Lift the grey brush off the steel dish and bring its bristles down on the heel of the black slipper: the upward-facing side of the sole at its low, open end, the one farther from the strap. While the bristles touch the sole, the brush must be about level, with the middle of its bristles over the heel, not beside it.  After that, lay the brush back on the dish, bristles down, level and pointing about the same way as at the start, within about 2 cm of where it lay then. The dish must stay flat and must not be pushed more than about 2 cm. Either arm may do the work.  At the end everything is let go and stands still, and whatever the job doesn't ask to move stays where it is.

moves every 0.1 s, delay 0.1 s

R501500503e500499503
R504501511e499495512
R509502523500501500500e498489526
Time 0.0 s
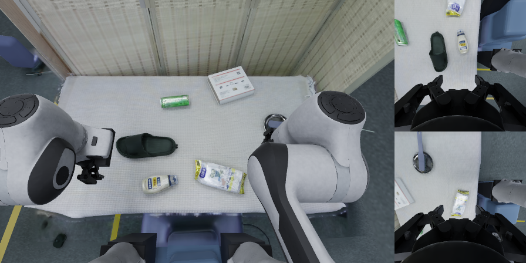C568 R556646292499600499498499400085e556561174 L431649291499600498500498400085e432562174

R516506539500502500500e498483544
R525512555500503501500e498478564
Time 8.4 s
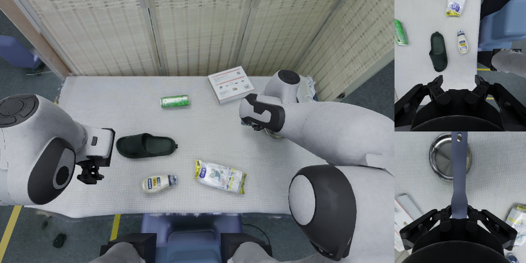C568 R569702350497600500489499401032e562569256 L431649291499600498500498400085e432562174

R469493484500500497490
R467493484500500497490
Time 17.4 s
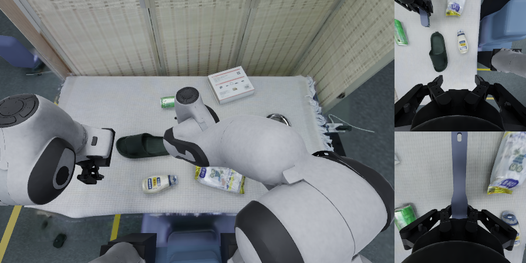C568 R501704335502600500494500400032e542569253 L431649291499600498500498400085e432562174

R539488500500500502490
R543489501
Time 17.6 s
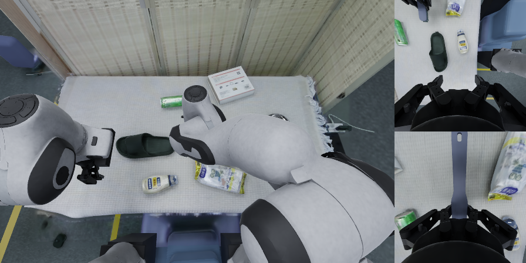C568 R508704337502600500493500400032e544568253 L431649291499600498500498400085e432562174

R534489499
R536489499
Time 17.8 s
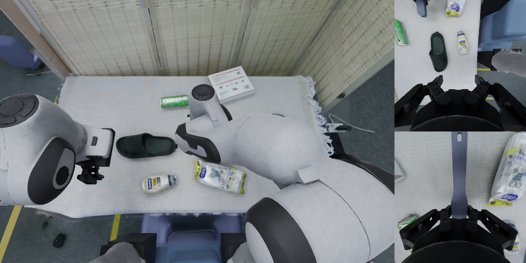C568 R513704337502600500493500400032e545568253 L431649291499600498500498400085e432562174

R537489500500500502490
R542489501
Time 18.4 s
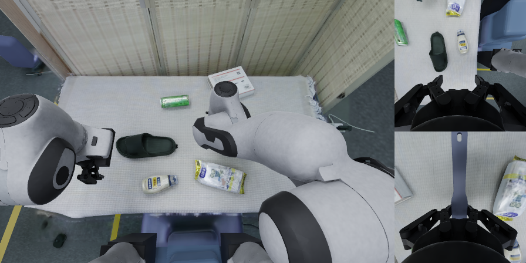C568 R529704340502600500491500400032e550567252 L431649291499600498500498400085e432562174

R533490500
R535490501500500502490
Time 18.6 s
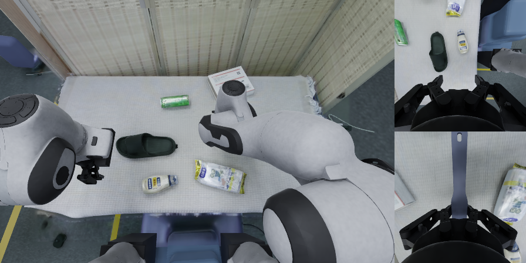C568 R536704341502600499491500400032e552567252 L431649291499600498500498400085e432562174

R535490501
R540490502501500502490
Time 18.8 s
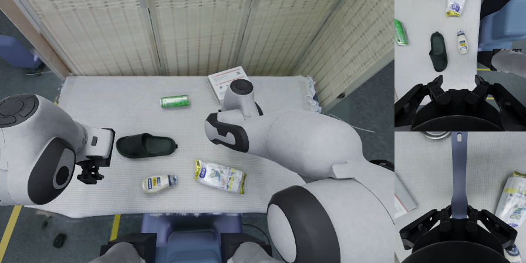C568 R541704342502600499490499400032e554567253 L431649291499600498500498400085e432562174

R531490501
R533489503
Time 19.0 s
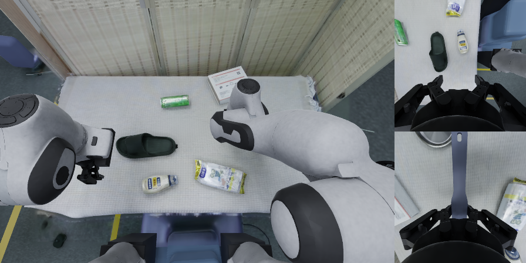C568 R547704343502600500489500401032e555567253 L431649291499600498500498400085e432562174

R535490503500500503490
R540490505
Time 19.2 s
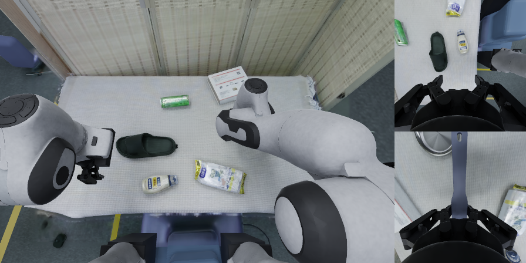C568 R554704343502600500489500401032e557567253 L431649291499600498500498400085e432562174

R531490505
R533490506500500502490
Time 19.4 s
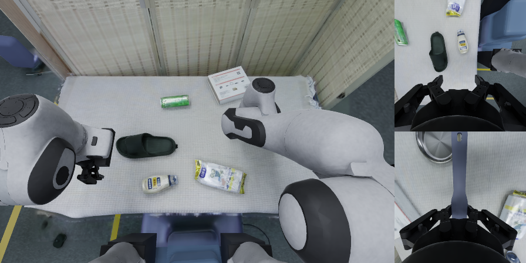C568 R559703344502600500488500401032e558567253 L431649291499600498500498400085e432562174

R534491507
R539492508
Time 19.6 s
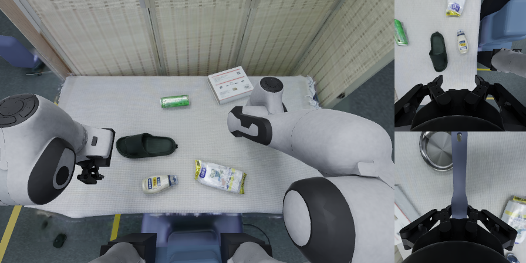C568 R564703344502600500488501401032e560567253 L431649291499600498500498400085e432562174

R530494507
R533495508499500503490
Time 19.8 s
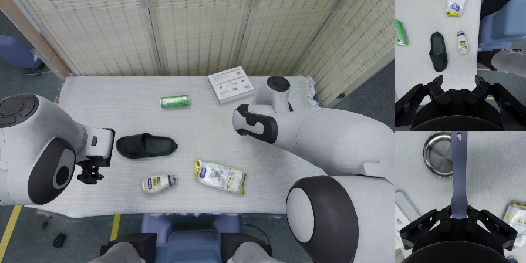C568 R570702345503600501488502401032e561567253 L431649291499600498500498400085e432562174

R534496508498500503490
R539496509498500503490
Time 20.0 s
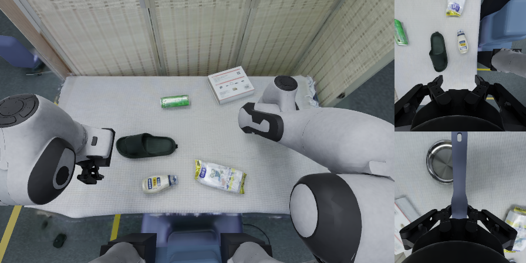C568 R575702346503600502487502401032e563567253 L431649291499600498500498400085e432562174

R531496508498500503490
R533497508498500503490
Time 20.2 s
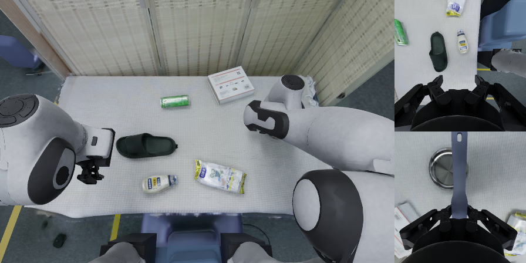C568 R581702347503600502486502401032e564568254 L431649291499600498500498400085e432562174

R534497508498499503490
R539496509498499503490
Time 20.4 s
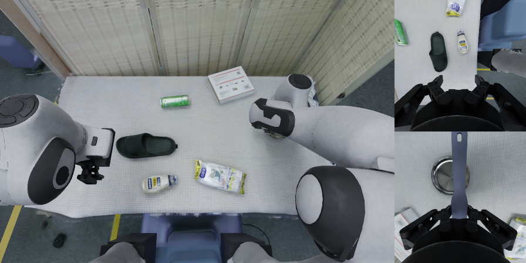C568 R586702348503600502486502401032e566569255 L431649291499600498500498400085e432562174

R530496508497499504490
R532500508497500504490
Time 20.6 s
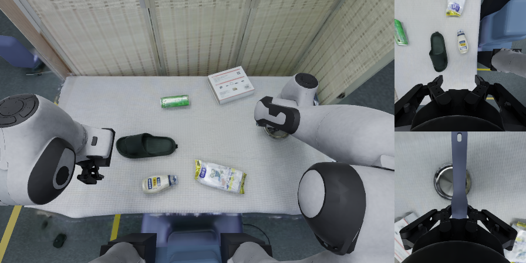C568 R594702349503600502485502401032e568570256 L431649291499600498500498400085e432562174

R533504509498499504490
R536507510498499504490
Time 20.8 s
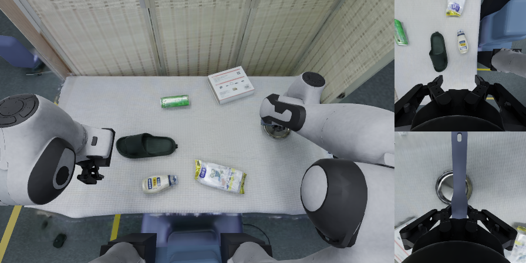C568 R598703350503600501485502401032e570571257 L431649291499600498500498400085e432562174

R535516509498499503490
R531521509498499503490
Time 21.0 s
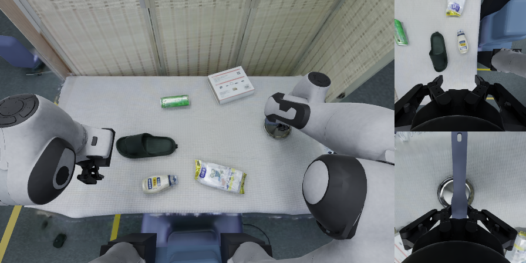C568 R604705351503600501485502401032e572573259 L431649291499600498500498400085e432562174

R522523508498499504490
R513523508499499504490
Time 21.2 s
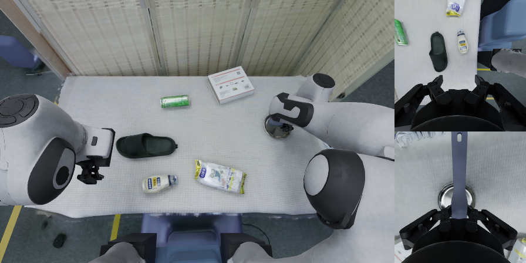C568 R609710351503600500485500401032e575577262 L431649291499600498500498400085e432562174

R506520508500499504490
R503516509501499503490
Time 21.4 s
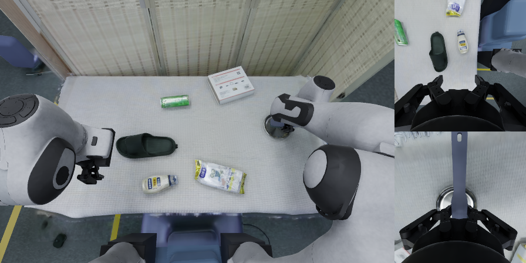C568 R610713351502600499484499401032e576579264 L431649291499600498500498400085e432562174

R501512509501499503490
R500509508501499503490
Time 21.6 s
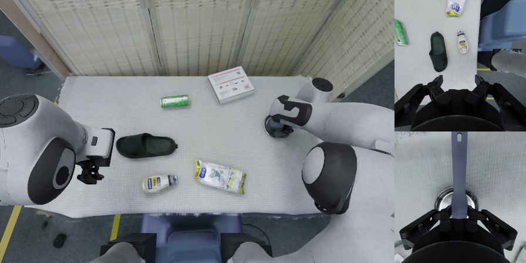C568 R610716351502600499484499401032e576580266 L431649291499600498500498400085e432562174

R500507508501499503490
R500506507502499503490
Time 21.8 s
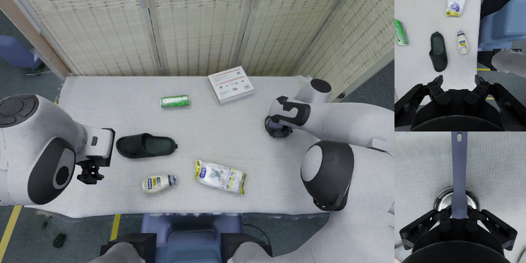C568 R610717351502600498485499401032e576581267 L431649291499600498500498400085e432562174

R500505507502499503490
R500505506502499503490
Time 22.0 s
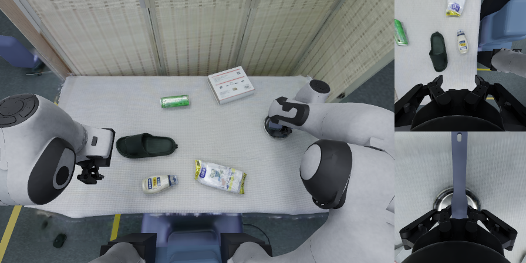C568 R610719351502600498485499401032e577582267 L431649291499600498500498400085e432562174

R500504506501499503490
R500501506501499503490
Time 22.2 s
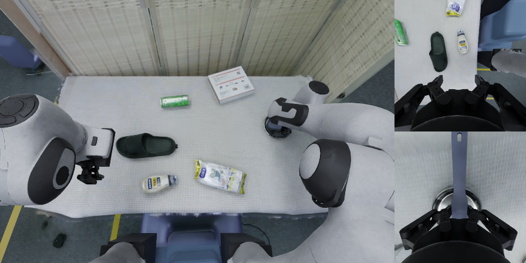C568 R610720352502600499485499401032e577583268 L431649291499600498500498400085e432562174

R499500506501499503490
R499500505501499503490
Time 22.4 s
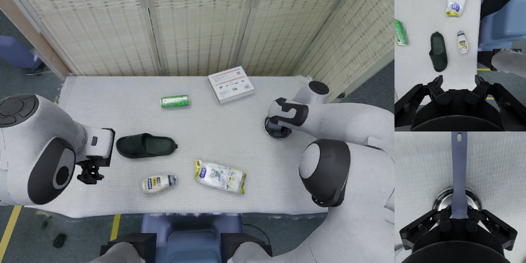C568 R610720352502600499485499401032e577583268 L431649291499600498500498400085e432562174

R499500505501499503490
R499500505501499503490
R499500505501499503490
R499500504
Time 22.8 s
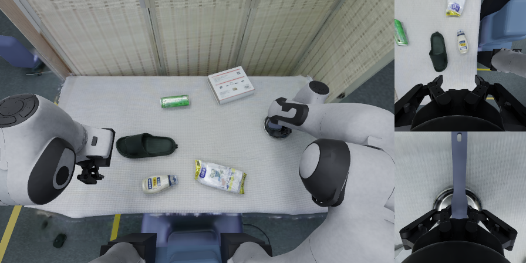C568 R610720352501600499485499401032e577583268 L431649291499600498500498400085e432562174

R499500503
hold
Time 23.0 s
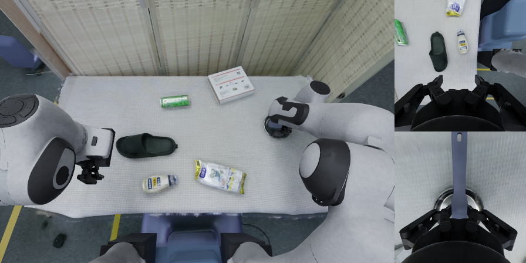C568 R610720353500600500485500401032e578583268 L431649291499600498500498400085e432562174

hold
hold
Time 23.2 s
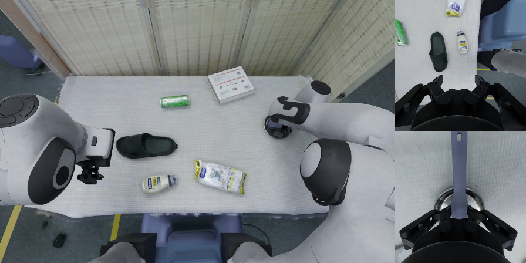C568 R610720353500600500485500401032e578584268 L431649291499600498500498400085e432562174

R499499499
R499499498
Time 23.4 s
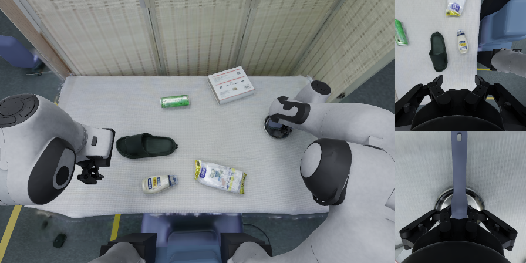C568 R610720353500600500486500401032e578584268 L431649291499600498500498400085e432562174

R499499498
R499499498
R499499498
R499499498
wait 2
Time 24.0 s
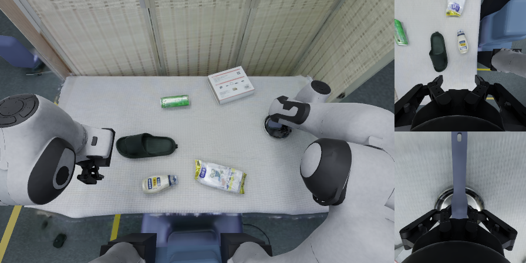C568 R610720353500600500486500401032e578584268 L431649291499600498500498400085e432562174

R500499499500500500532
R500499499500500500532
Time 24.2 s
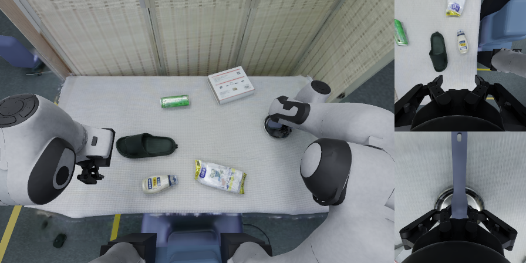C568 R610720353500600500486500401036e578584268 L431649291499600498500498400085e432562174

R500499499500500500532
R500499500500500500524
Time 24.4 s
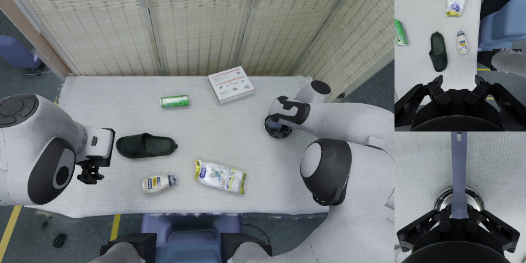C568 R610720353499600499486499401047e578584268 L431649291499600498500498400085e432562174

R500499500500500499516
R500499500500500499508
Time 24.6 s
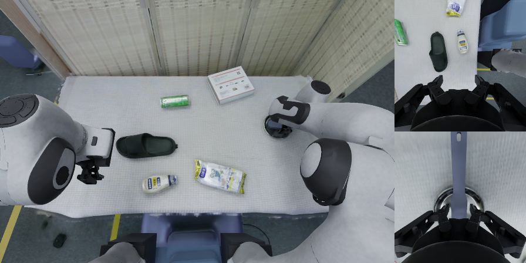C568 R610720353499600499486499401063e578584268 L431649291499600498500498400085e432562174

hold
hold
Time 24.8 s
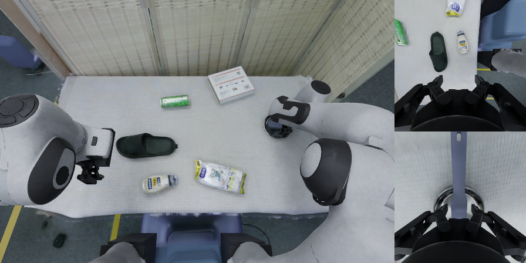C568 R610720353499600499486499401063e578584268 L431649291499600498500498400085e432562174

hold
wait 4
R501487500
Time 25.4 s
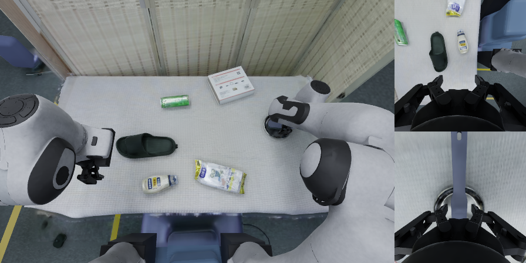C568 R610720353499600499486499401063e578584268 L431649291499600498500498400085e432562174

R502476499
R502460499
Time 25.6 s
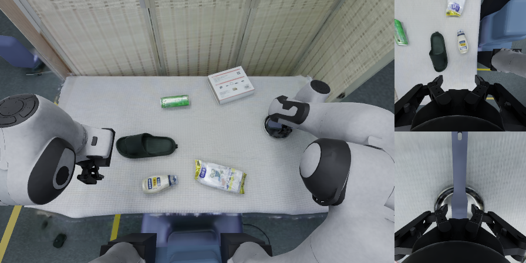C568 R610719354500600500486500401063e577583267 L431649291499600498500498400085e432562174

R501448497
R500442495
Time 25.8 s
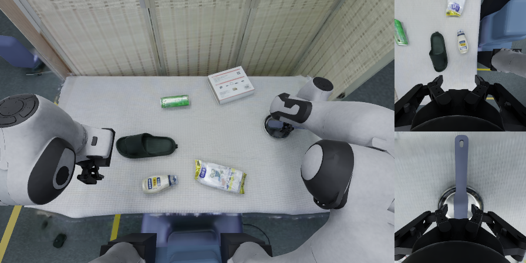C568 R610712354500600500486500401063e577580265 L431649291499600498500498400085e432562174

R500442494
R499449493
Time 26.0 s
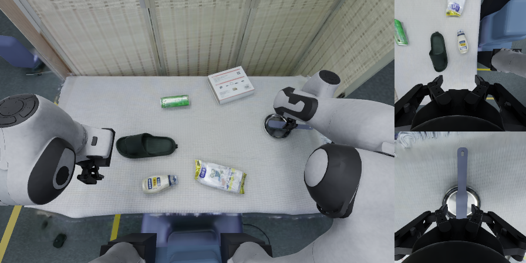C568 R610703355500600501486501401063e575576262 L431649291499600498500498400085e432562174

R499457492
R499474492
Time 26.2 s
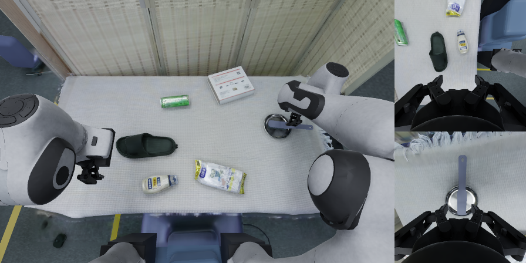C568 R610694355500600501486501401063e574573258 L431649291499600498500498400085e432562174

R499488492
R500498492
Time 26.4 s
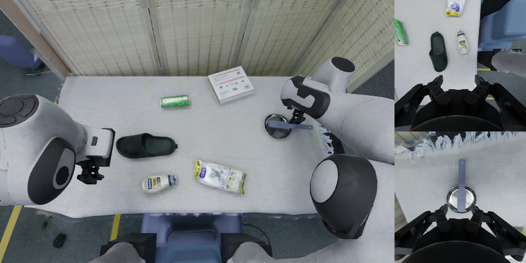C568 R610691355500600501486501401063e574572257 L431649291499600498500498400085e432562174

R500503493
R500504493
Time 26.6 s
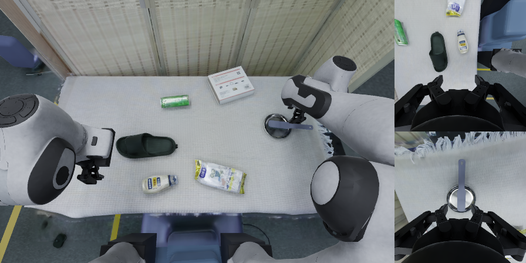C568 R610692354500600500486500401063e573571256 L431649291499600498500498400085e432562174

R500503495
R500502496
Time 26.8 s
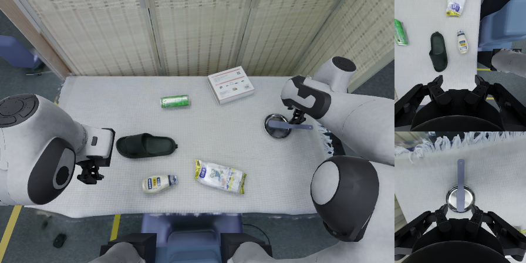C568 R610692354500600500486500401063e573571256 L431649291499600498500498400085e432562174

R500500498
hold
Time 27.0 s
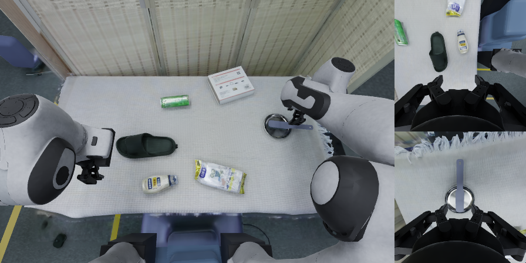C568 R610693353500600499486499401063e573571256 L431649291499600498500498400085e432562174

hold
hold
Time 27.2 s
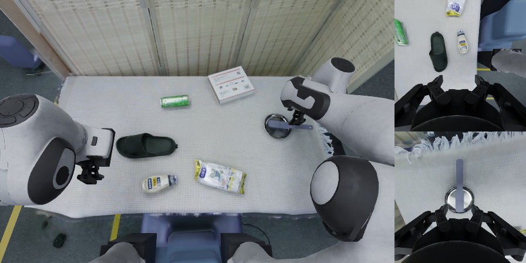C568 R610692353500600499486499401063e573571256 L431649291499600498500498400085e432562174

hold
hold
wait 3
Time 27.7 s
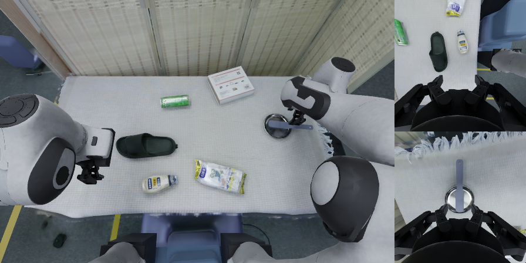C568 R610692353500600499486499401063e573571256 L431649291499600498500498400085e432562174

hold
hold
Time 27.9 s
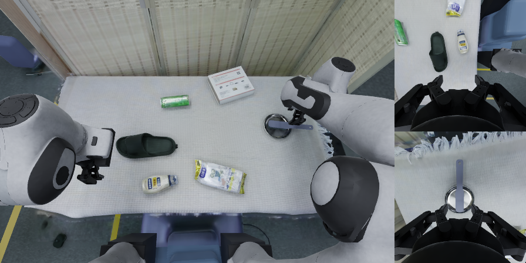C568 R610692353500600499486499401063e573571256 L431649291499600498500498400085e432562174

hold
hold
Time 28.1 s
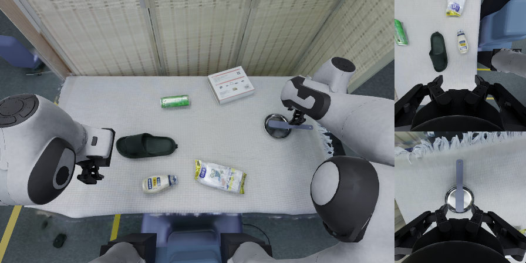C568 R610692353500600499486499401063e573571256 L431649291499600498500498400085e432562174

hold
hold
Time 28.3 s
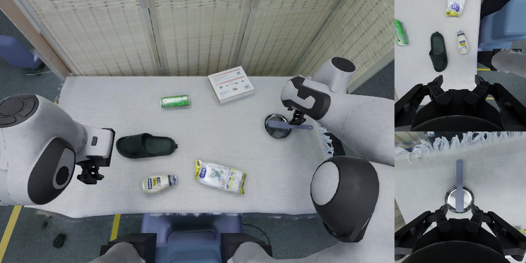C568 R610692353500600499486499401063e573571256 L431649291499600498500498400085e432562174

done
